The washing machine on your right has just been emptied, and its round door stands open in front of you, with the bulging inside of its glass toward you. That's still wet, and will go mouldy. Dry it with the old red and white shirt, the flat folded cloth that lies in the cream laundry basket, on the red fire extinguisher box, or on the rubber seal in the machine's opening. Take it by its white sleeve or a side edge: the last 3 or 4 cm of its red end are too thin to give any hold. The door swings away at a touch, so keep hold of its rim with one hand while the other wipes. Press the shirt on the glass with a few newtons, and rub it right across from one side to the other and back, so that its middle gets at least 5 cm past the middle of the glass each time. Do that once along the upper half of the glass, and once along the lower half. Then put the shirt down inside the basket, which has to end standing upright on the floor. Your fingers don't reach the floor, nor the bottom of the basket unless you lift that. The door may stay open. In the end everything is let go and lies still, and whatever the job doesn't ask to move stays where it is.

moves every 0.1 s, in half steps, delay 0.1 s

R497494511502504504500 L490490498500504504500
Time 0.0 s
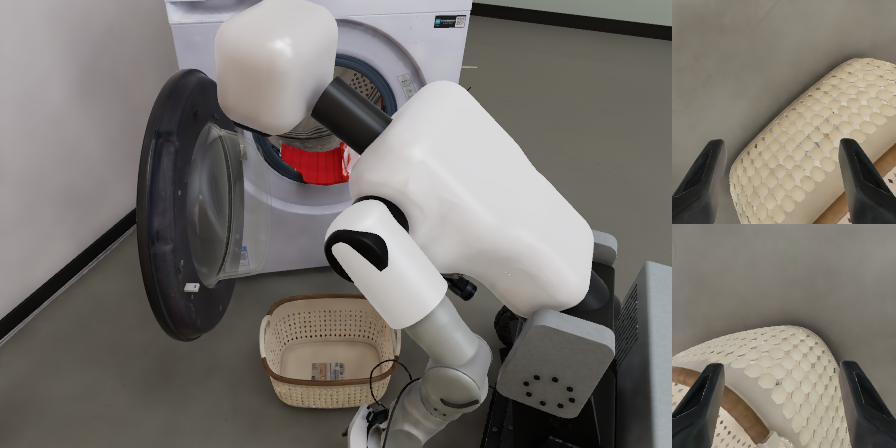C541 R550716439458585531576552461041e577638417 L508716346455585526424448539041e539638334

R494490519504510507500 L483480498501506511500
R485478541508522516500 L464456492499514521500
R478466561512532523500 L446436487498520530500
R468458577514542527500 L435418484495524539500
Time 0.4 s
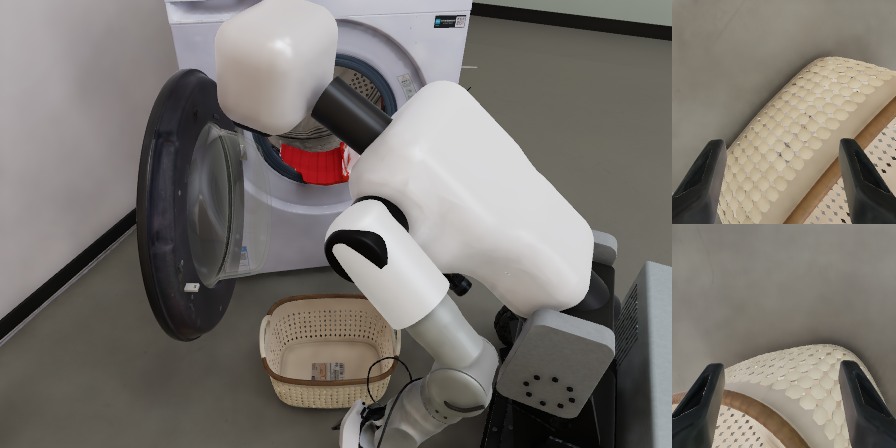C541 R547713446455580540566560455041e577638418 L501709346447579530434439544041e540635331

R460452588512548528500e497506515 L428406488495526543500
R442446589509550522500e491512518 L430400491494528541500
R429442584507548517500 L433398492492528540500e488460452
R418432568506546512500 L437396497492528540500e485462454
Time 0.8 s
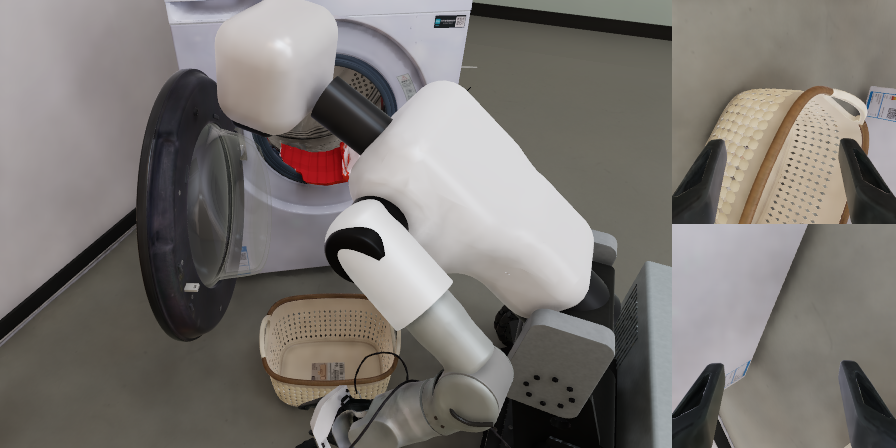C541 R538702464462569562536572441041e575640419 L486689344431561540466425556041e540628322

R410424552507542505500 L440394502492528540500
R408414523514536502500e443530503 L444392504492526540500
R411406501522532500500e438526503 L446390508491526543500
R424410479523524501500 L451390514488526542500
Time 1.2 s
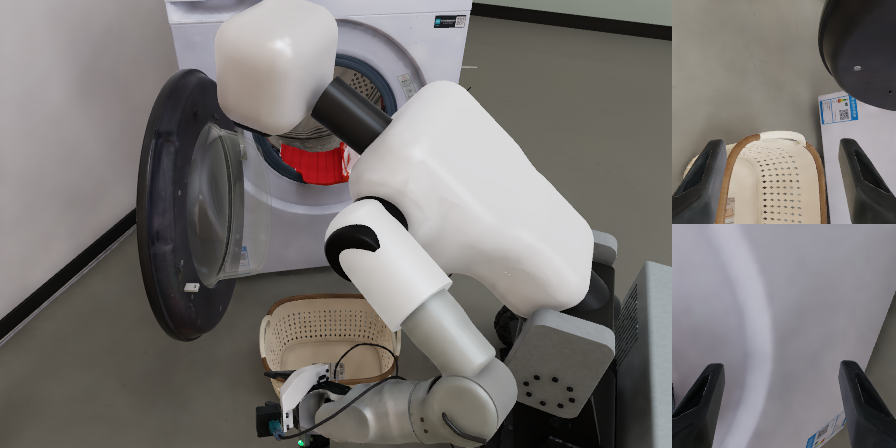C541 R520685472483562577516579440041e564646418 L473666344424540551502423564041e537621314

R434414464525522505500 L456388519488526542500
R453432461522516507500 L465398518490524537500
R466446466519512510500e482504505 L472406519491520534500
R481466476513508507500e495506521 L481422519491516530500
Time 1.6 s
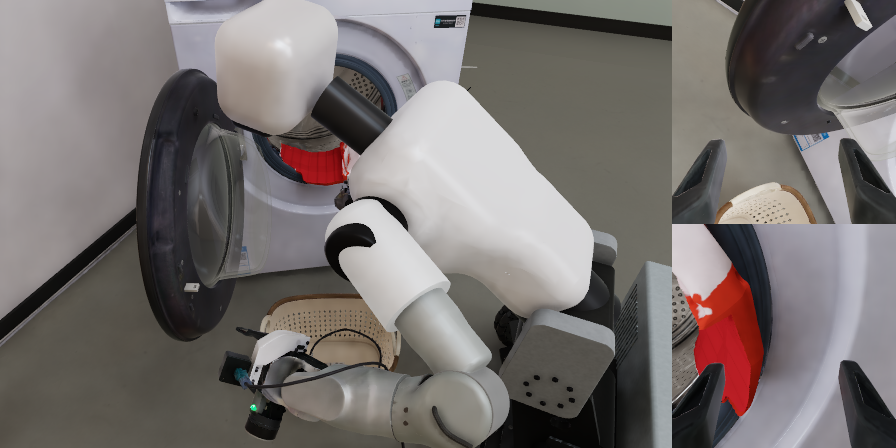C541 R509669466495547588506588454041e554648414 L463642348425522562536434566041e534616310

R485478488507502505500 L486440516491512523500
R493490495 L492462511496506513500
R497496499 L495476507497504508500
Re503502514 L497488504
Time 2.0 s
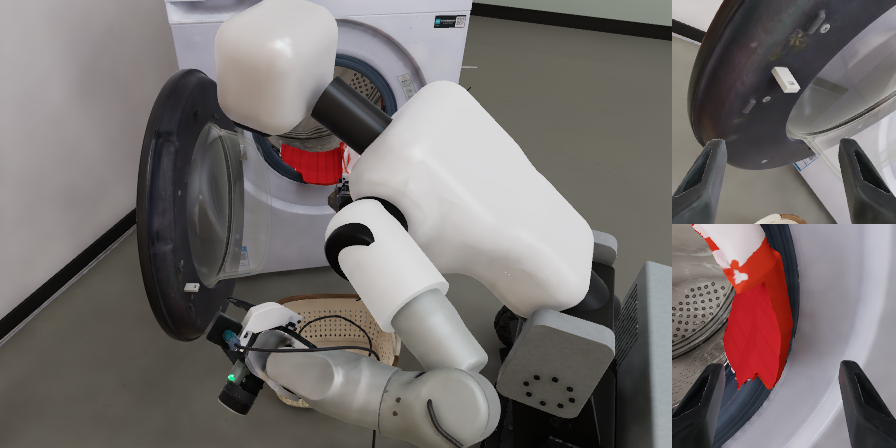C541 R507665463496542591502591458041e553648416 L461631351427513566550444566041e531614308

Re503502514
hold
hold
hold
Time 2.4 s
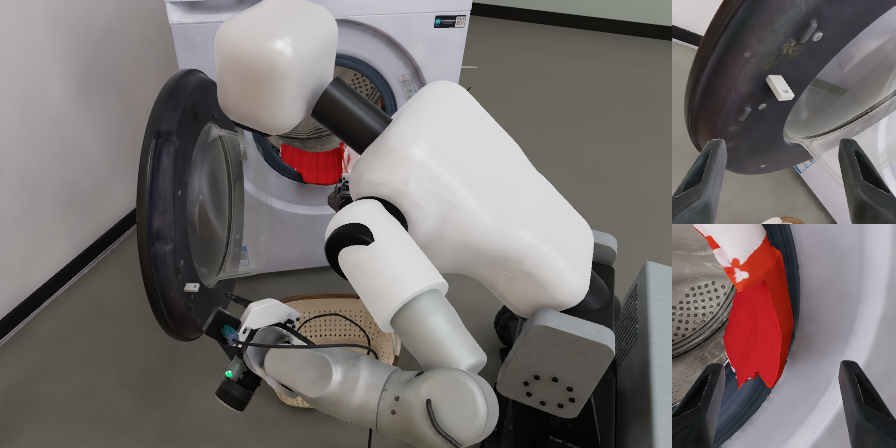C541 R507665463496542590502591458041e553649418 L460630351427513567551445566041e531614308

hold
R495504507504498498500 L494496501497504504500
R490508512507494496500 L488490502495508507500
R483514524513490491500 L471478506489518513500
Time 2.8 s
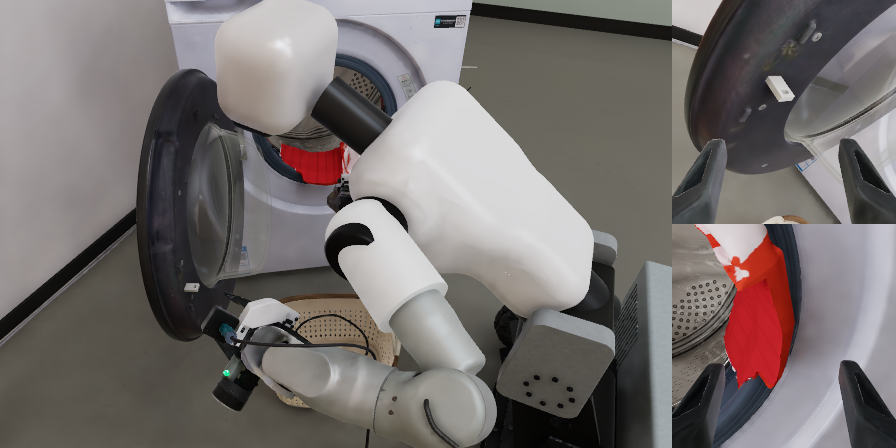C541 R506665464495541591503591459041e553649419 L460630351428513568553446566041e529614307

R476518537520488487500 L460468510485526519500
R474518541522488486494 L449456515479534524500
R476518540520488487494 L444448518474538527500
R479514538516490492500 L445442524473540530500
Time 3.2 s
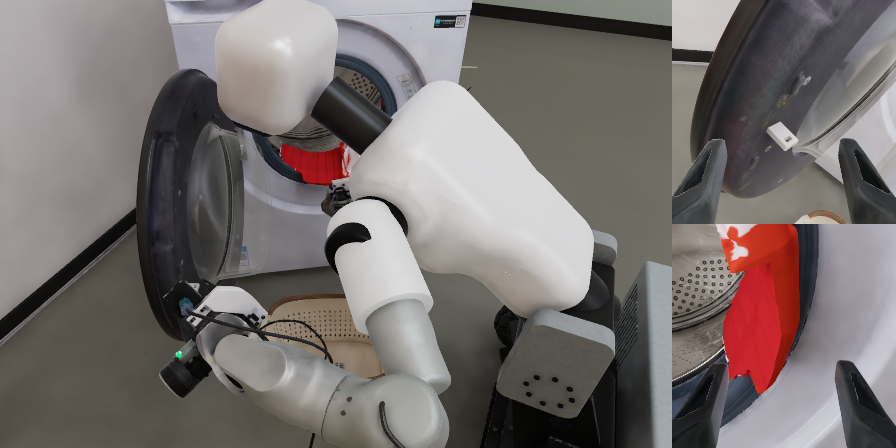C541 R500670472489527596516595475036e549650426 L449621354444515582575468557041e514611303

R484512535512492494500 L444438527473538530500
R490508532507496496500 L448438534472536528500
R495504530 L454438542471536526500
R496504527 L465448541474530523500
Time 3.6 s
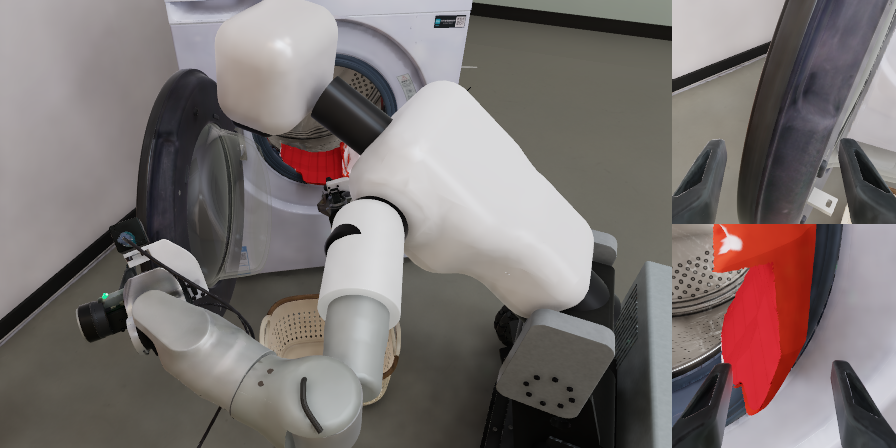C541 R498672478486523596519596480036e547650431 L440610359462523590591492540041e497606304

R496504527 L473460539478524518500
R496504527 L483474529486516512500
R498504526 L490482519492510506500
R498504522 L495490507496504505500
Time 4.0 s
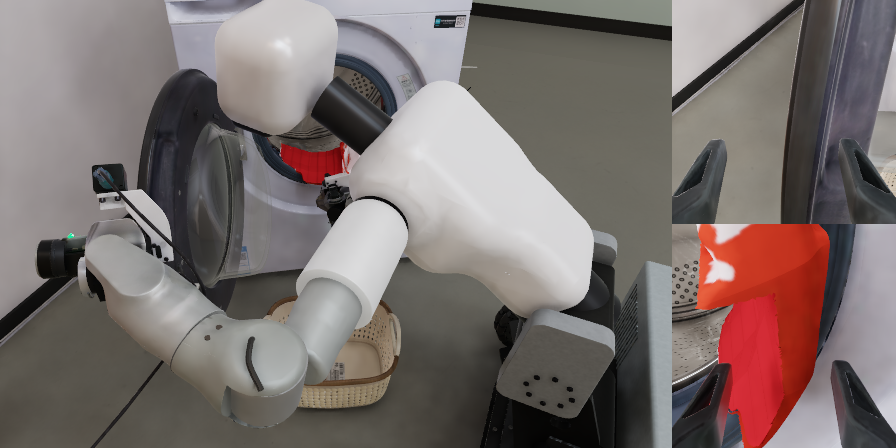C541 R497673484486523596519596480036e545650434 L434603366474533591597508525041e485600308

R499502516 L499496503
R500502509
R500500504
hold
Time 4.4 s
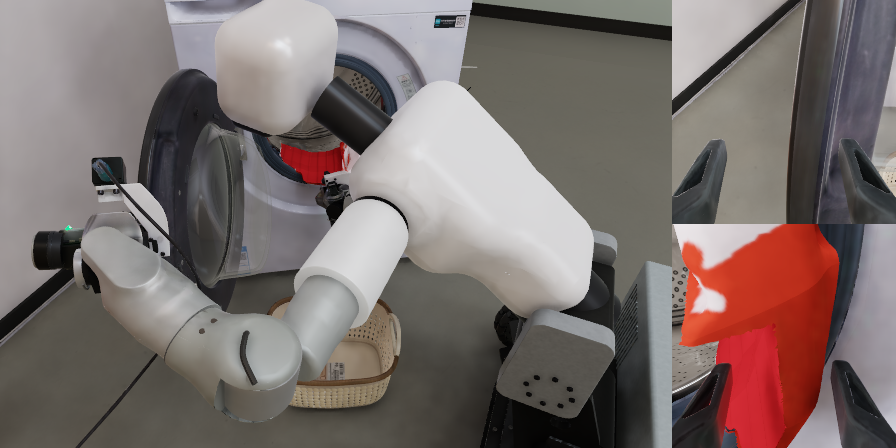C541 R497673486486522596519596480036e544650435 L434602367474533591597509525041e484599309

hold
hold
hold
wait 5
R501504502502500499464 L499504507
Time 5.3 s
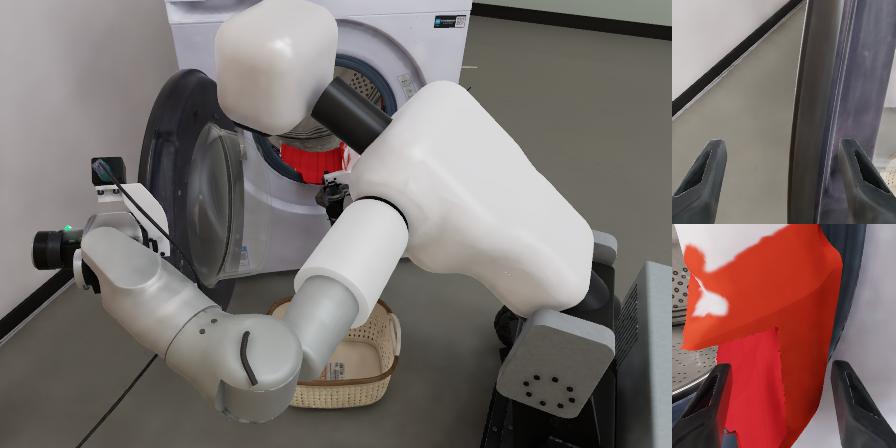C541 R497673486486522596519596480036e544650435 L434602366474533591596509525041e484599309

R501506502502500499464 L501510515
R499502503500500500479 L503518523
R498500501500500500491 L502522530
R500500500500500500491 L502518526
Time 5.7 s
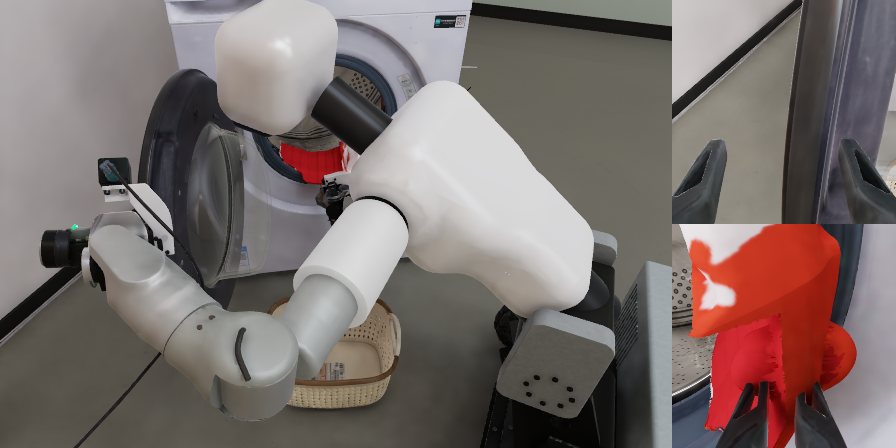C541 R497674487486522597520596481009e544650436 L434605371473532591596509526041e483599309

R500502500500500500491 L503514519
L500512513499502498493
L502512512499502498493
L501508506499500498475
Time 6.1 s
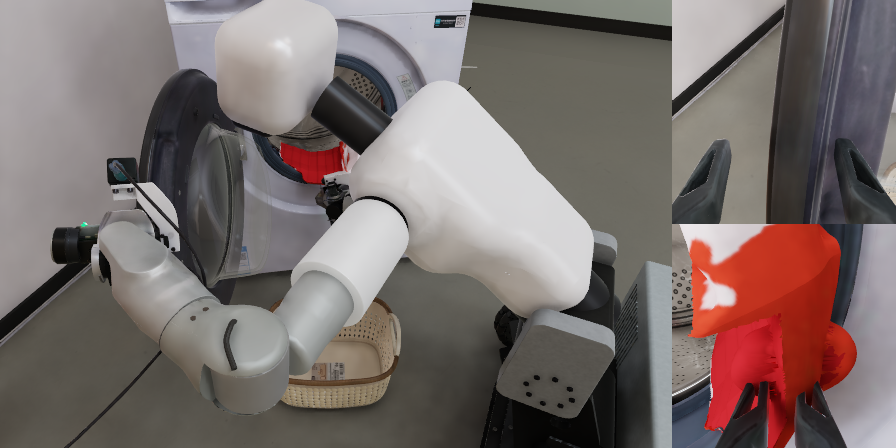C541 R497674487486522597520596481009e544650436 L434607374474532591596509525037e482599310

L502504504499502498478
R502492495 L499502503499500498489
R502484490 L501502502499500498495
R502478486 L501502502500500500495
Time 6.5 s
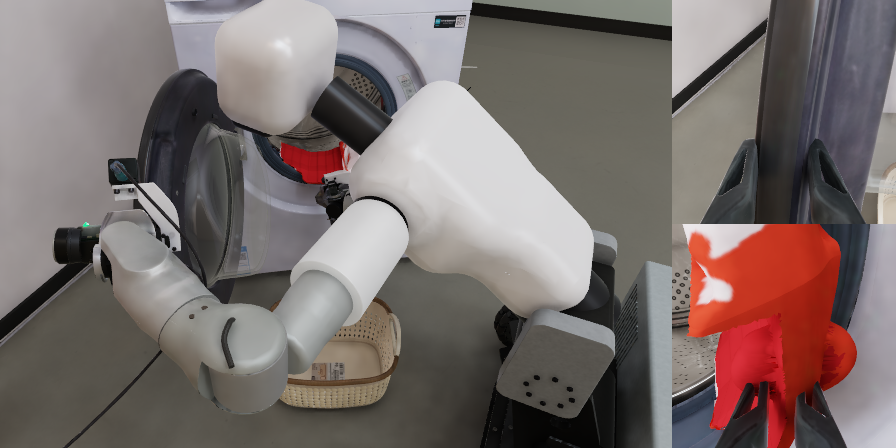C541 R497672486486522597519596481009e544650435 L434607374474533591596509525018e482598310

R502476483 L501502502500502500495
R502482486 L501502502500502500505
R502490490
R500496496
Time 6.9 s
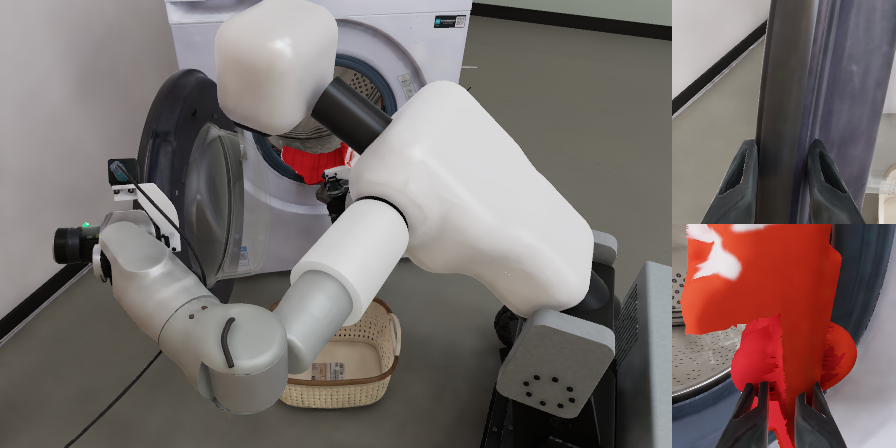C541 R497668484486522597519596481009e546650434 L434607374474532591596509525018e482598310

R501500497
R499500498
hold
R500492491497498499491
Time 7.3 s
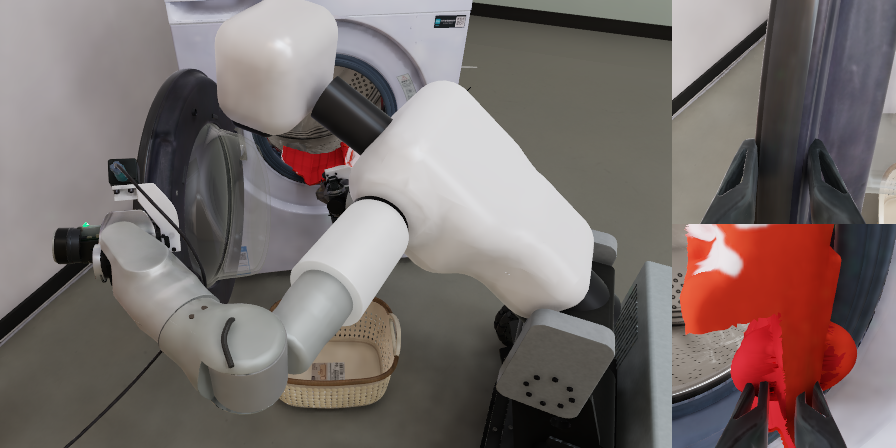C541 R497668484486522597519596481009e547650434 L434607374474532591596509525018e482598310

R500482487
R501474479495498503491
R500466473491498505491
R500464470490498503491
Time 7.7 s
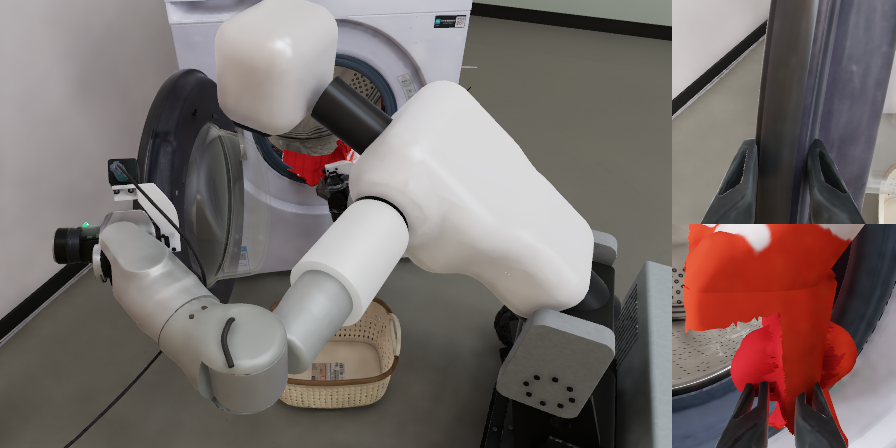C541 R497663480485525596519596478009e548650432 L434607374474532591596509525018e482598310

R500464470492498502491
R500468466496494505491
R501470463497492506491
R500476457498488505491
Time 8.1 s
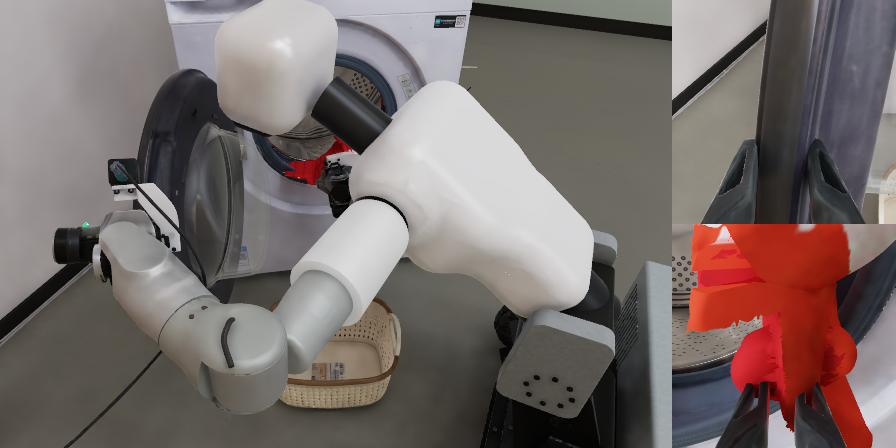C541 R497655474481528594517595475009e549650429 L434607374474532591596509525018e482598310

R498480454501486506491
R498484449503482505491
R496486445504480507491
R496490444504474507491
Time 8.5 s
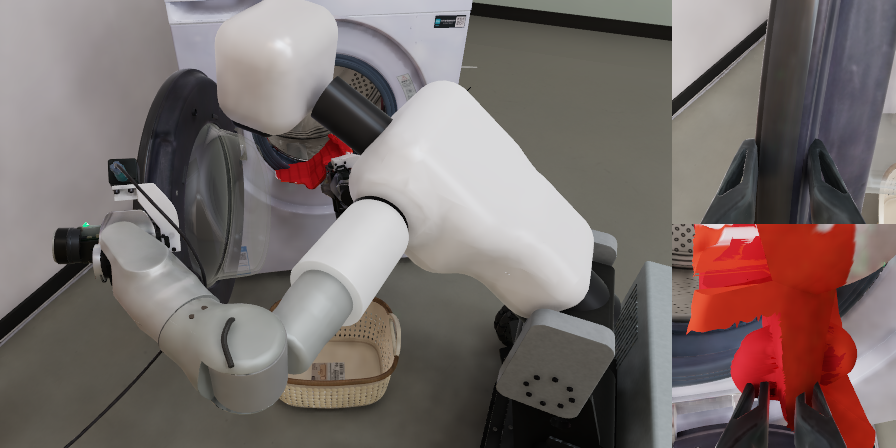C541 R497651464469526592515596478009e554650426 L434607374474532591596509525018e482598310

R493492443504468507491
R491496439502462508491
R490498438502456508491
R493498443504460507491
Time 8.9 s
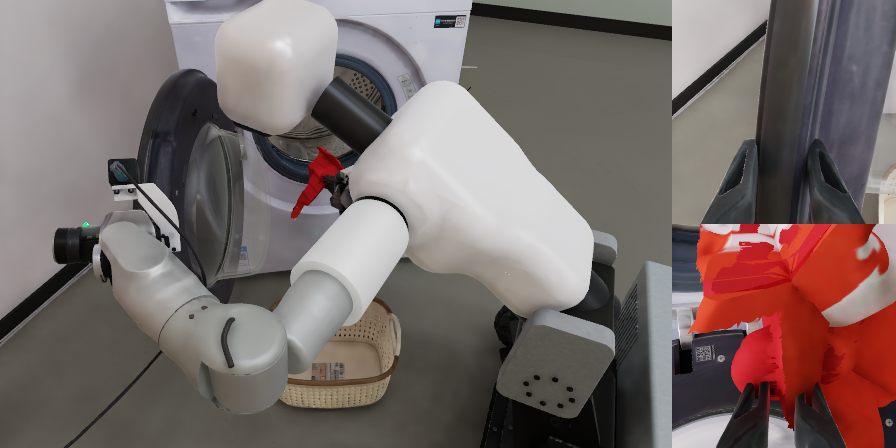C541 R494649451445521581514598483009e560648426 L434607374474532591596509525018e482598310

R494498449503466505491
R496498466502476504491
R499500480502486504491
R499500489501492502491
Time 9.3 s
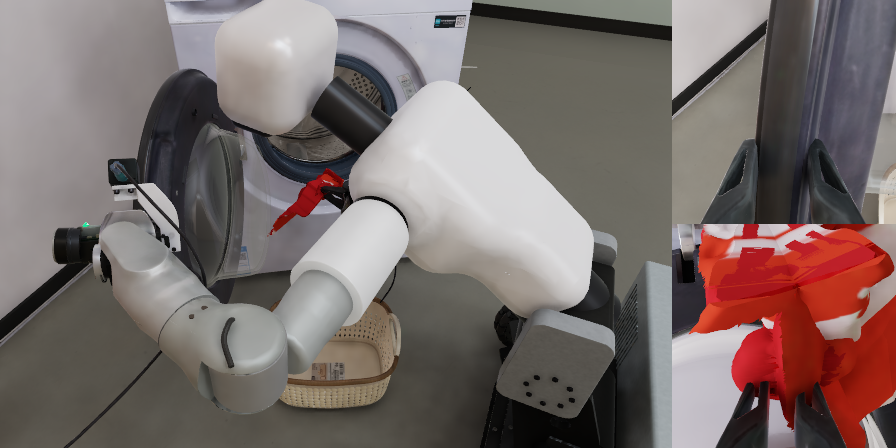C541 R493649442428517567513598488009e565647429 L434607374474532591596509525018e482598310

hold
hold
hold
hold
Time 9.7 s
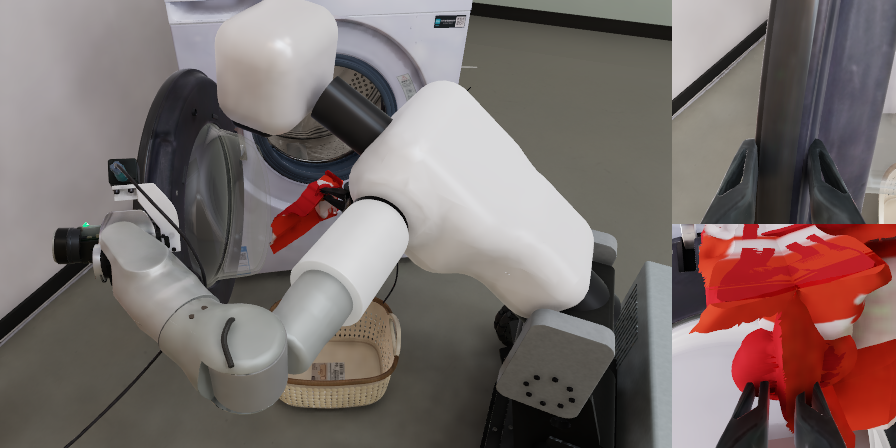C541 R493649441427517566512599489009e565647430 L434607374474532591596509525018e482598310

hold
hold
hold
hold
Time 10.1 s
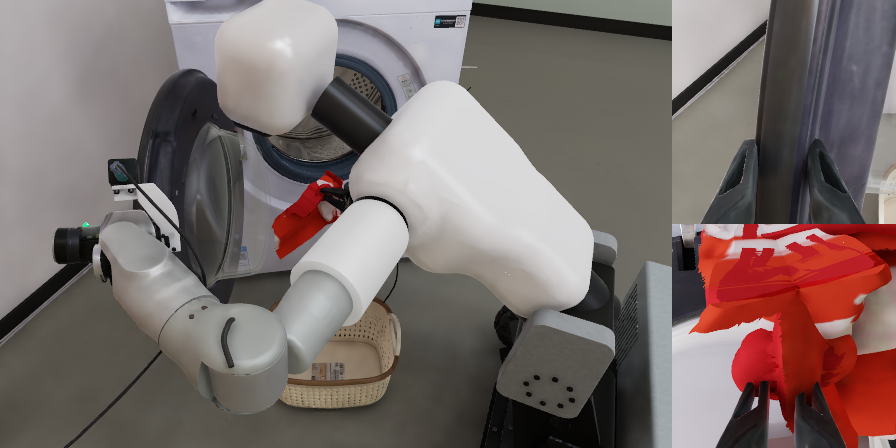C541 R493649441426517566513599489009e565647430 L434607374474532591596509525018e482598310

hold
hold
hold
hold
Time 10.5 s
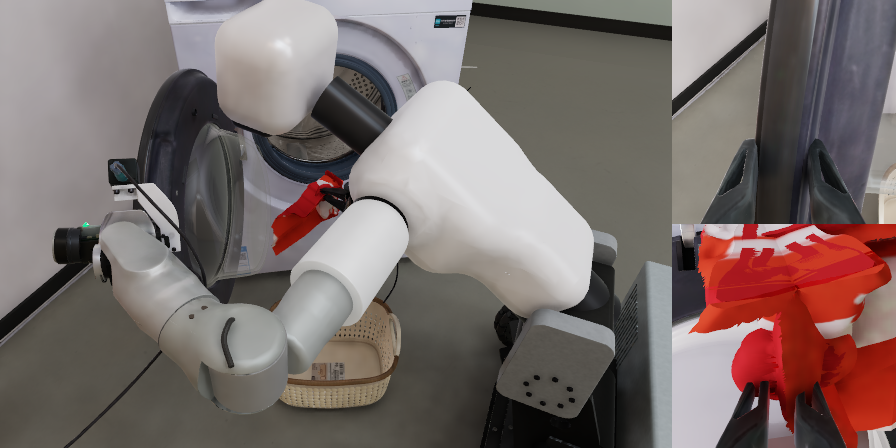C541 R493649441426517566513599489009e565647430 L434607374474532591596509525018e482598310

hold
hold
hold
hold
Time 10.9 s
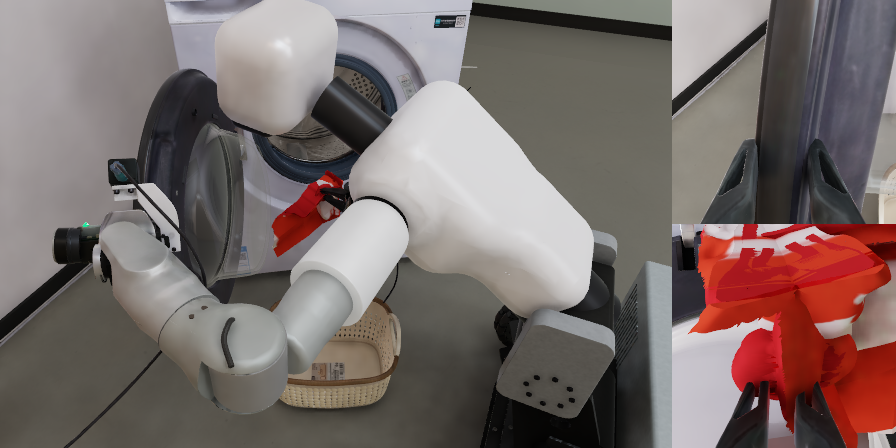C541 R493649441426517566513599489009e565647430 L434607374474532591596509525018e482598310

hold
hold
R496494493501496502491
R494488485503490505491
R489472470505478513491
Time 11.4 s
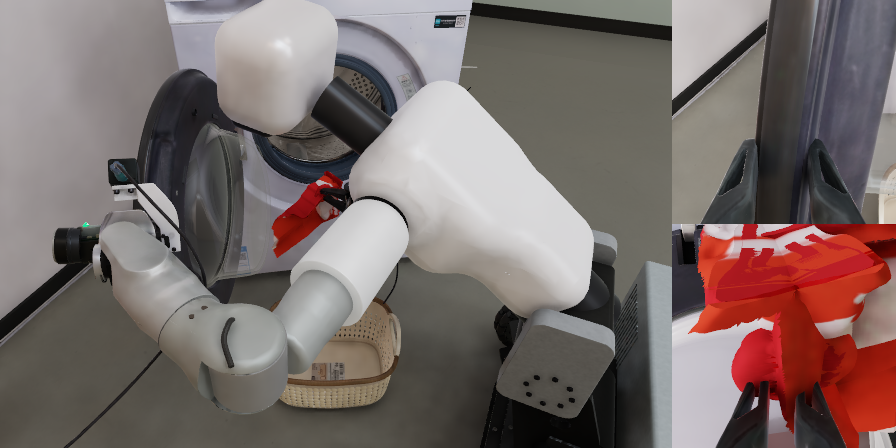C541 R492648439424516563512599490009e565647431 L434607374474532591596509525018e482598310

R483460455507468519491
R478450441509460522491
R477444433508454525491
R474444432508458525491
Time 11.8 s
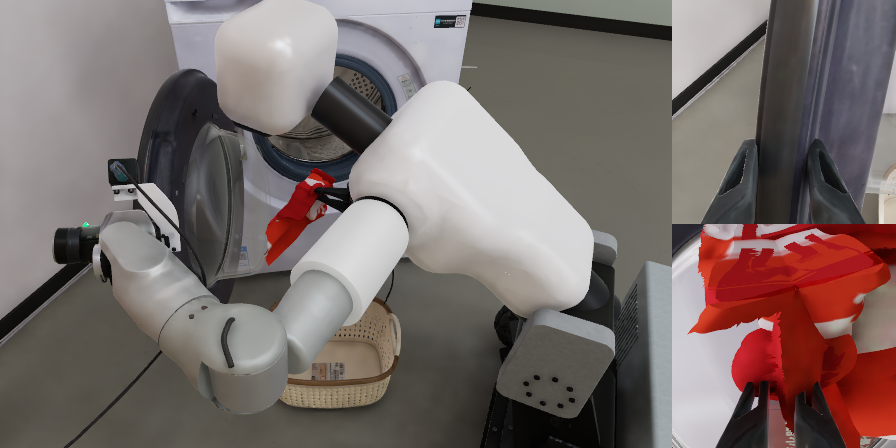C541 R489639428409502542501600496009e563647434 L434607374474532591596509525018e482598310

R473446435509462522491
R468448438507468519491
R464450440504474516491
R462452441505478513491
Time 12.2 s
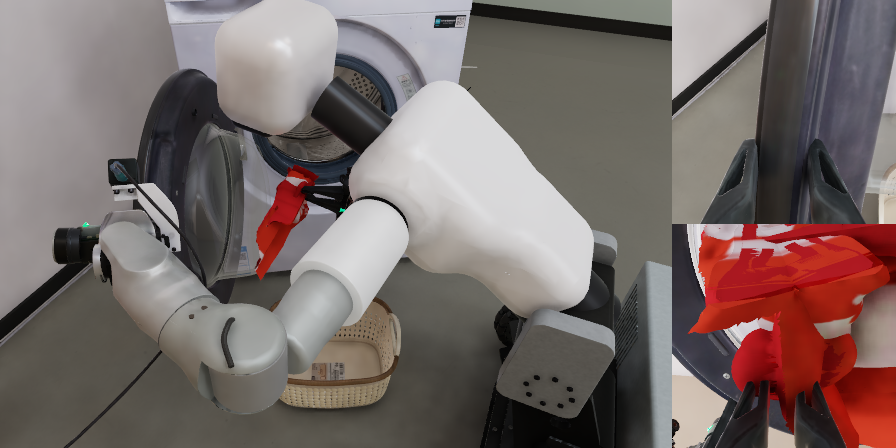C541 R482629414402487515487599500009e555649434 L434607374474532591596509525018e482598310

R461454442505482513491
R456466455503488510491
R453476466501492506491
R461486482
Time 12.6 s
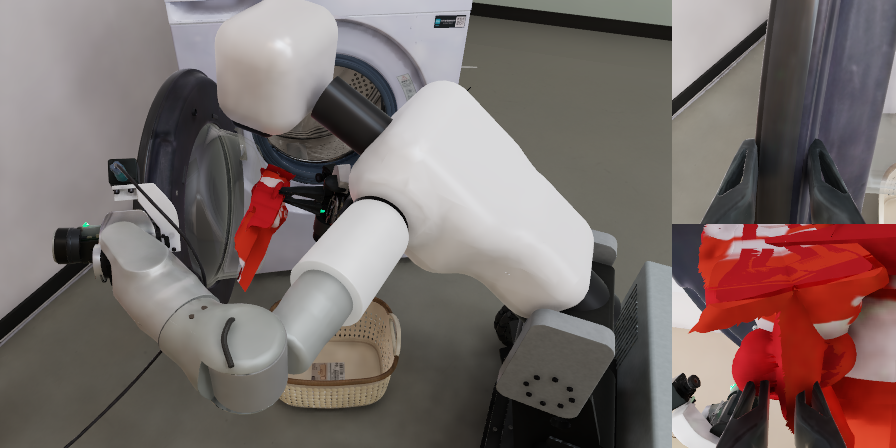C541 R474621403402480502480598501009e544650429 L434607374474532591596509525018e482598310

R469494493
R477498499
R482496500
R487496500
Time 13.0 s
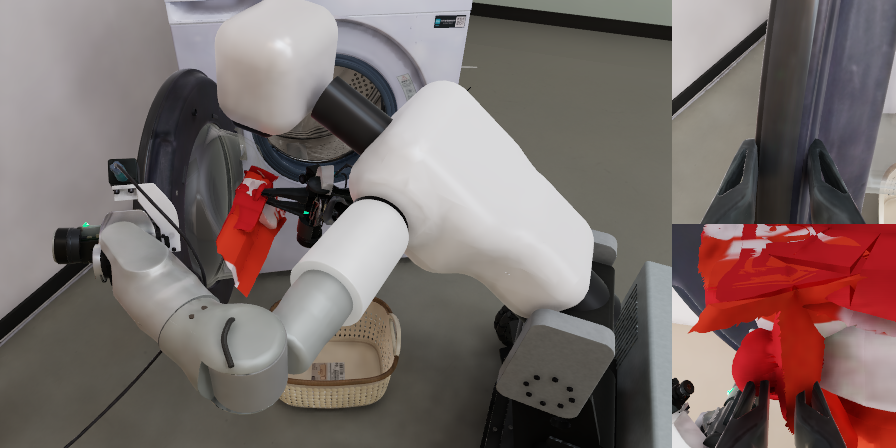C541 R468620401402480501480598501009e538650427 L434607374474532591596509525018e482598310

R488496502
R492498502e485498510
R496498502e489498510
hold
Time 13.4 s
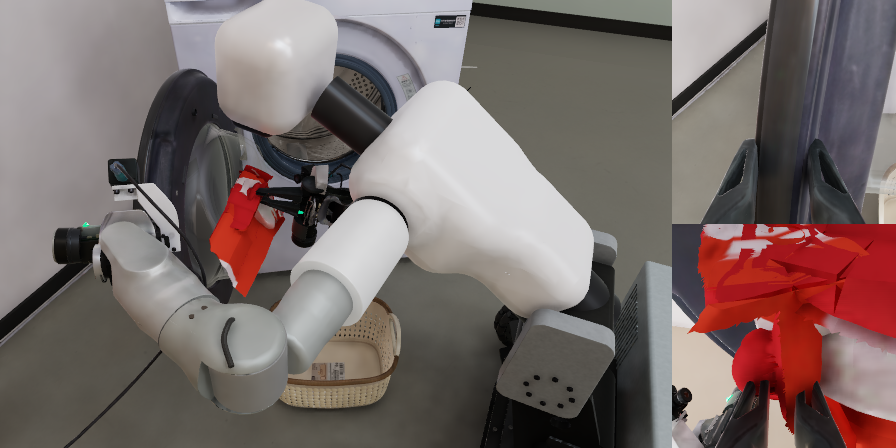C541 R466620401402480502480598500009e536649427 L434607374474532591596509525018e482598310

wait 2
R498498501
R496498500
R494498501
R494498501
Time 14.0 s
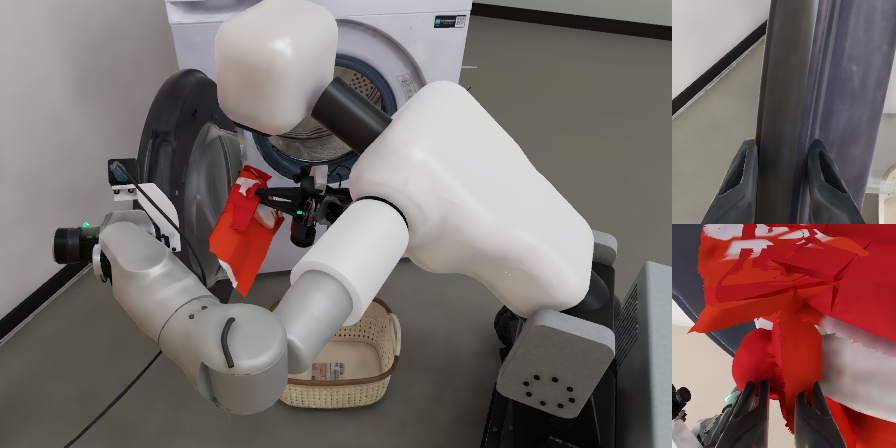C541 R465620401402479502479598501009e535649428 L434607374474532591596509525018e482598310

R496498500
R496498500e485496515
Re485496515
hold
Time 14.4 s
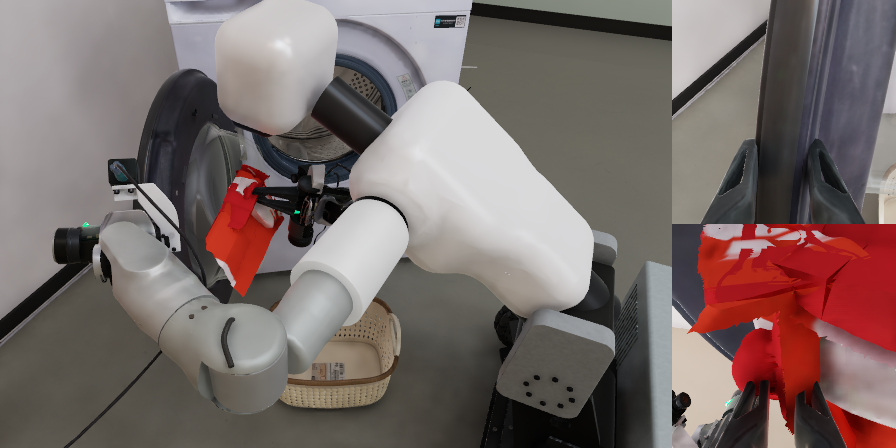C541 R464620401402479502479598501009e533649428 L434607374474532591596509525018e482598310

hold
hold
hold
hold
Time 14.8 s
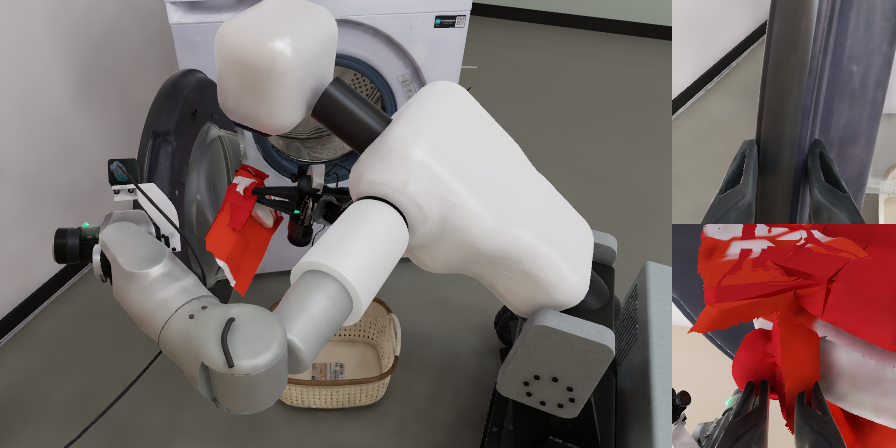C541 R464620401402479502479598501009e533649429 L434607374474532591596509525018e482598310

hold
R497500499
R496500500
R494500501
R494500501
R496500500
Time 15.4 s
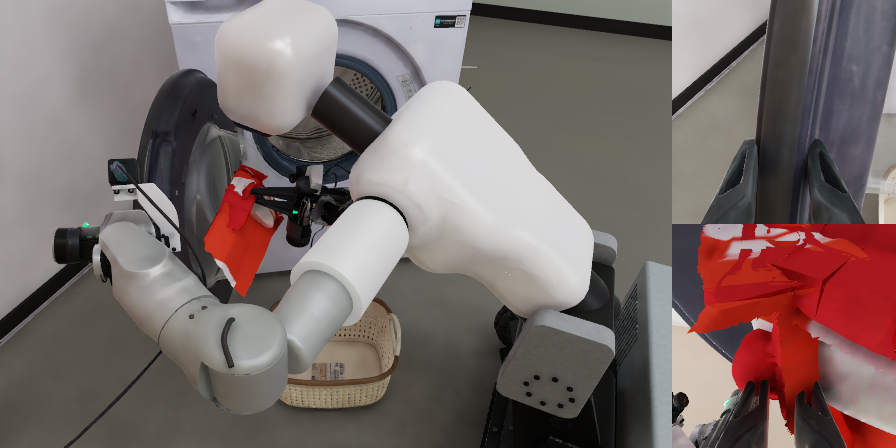C541 R464620401402479502479598501009e532649429 L434607374474532591596509525018e482598310

Re490496507
Re491498509
hold
hold
